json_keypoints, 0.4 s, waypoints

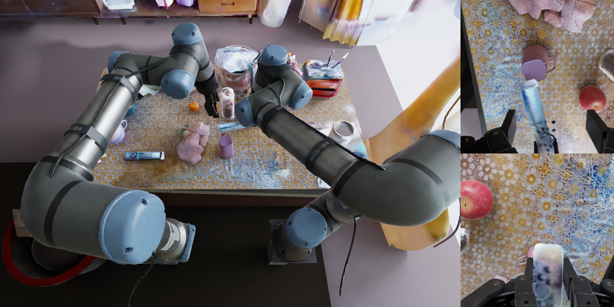R 411 -132 209, -3 13 -99, -98 -20 0, 30. L 409 6 290, 0 -20 -98, 100 0 0, 70. Camera -183 -45 1019, 49 0 -87, 0 -100 0
{"right": {"points": [414.4, -146.9, 328.0, 435.4, -126.4, 209.1, 386.6, -136.6, 209.1]}, "left": {"points": [408.9, 30.3, 407.6, 454.2, 6.3, 290.2, 364.7, 6.2, 289.8]}}

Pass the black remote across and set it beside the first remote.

{"right": {"points": [409.2, -113.4, 376.3, 419.3, -97.2, 257.5, 399.3, -97.0, 257.5]}, "left": {"points": [409.1, 30.4, 407.5, 454.2, 6.3, 290.1, 364.7, 6.2, 289.8]}}
